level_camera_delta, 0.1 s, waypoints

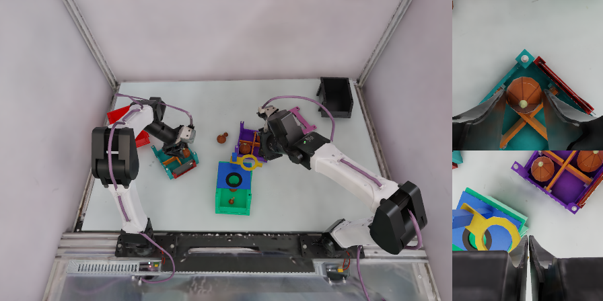R 96 794 452, -41 73 54, 89 19 42, 1. L -180 893 511, 67 73 -14, -21 1 -98, 38. Camera 968, -2 87 50, 100 3 0

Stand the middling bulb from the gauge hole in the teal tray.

R500499499500499501501 L500512498500499501462
